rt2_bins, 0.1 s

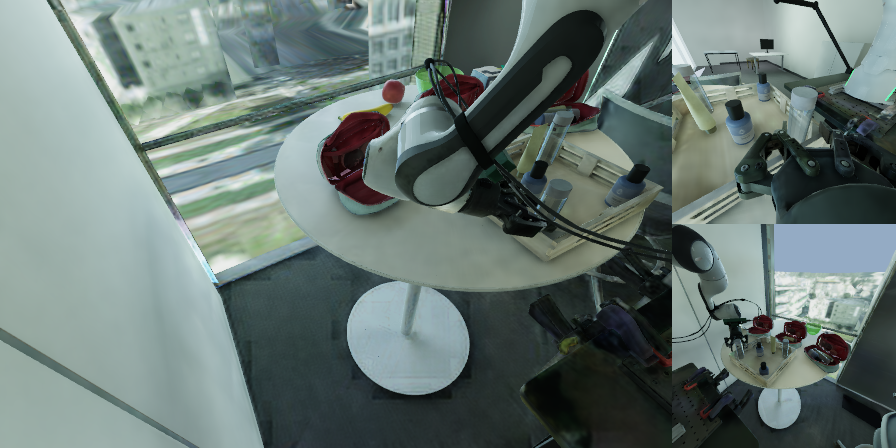R 385 60 70, -49 -80 -33, -86 51 4, 60. Camera 146 562 500, 67 -26 -70, -43 -90 -8

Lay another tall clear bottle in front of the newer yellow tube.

0 128 128 129 129 129 128 82
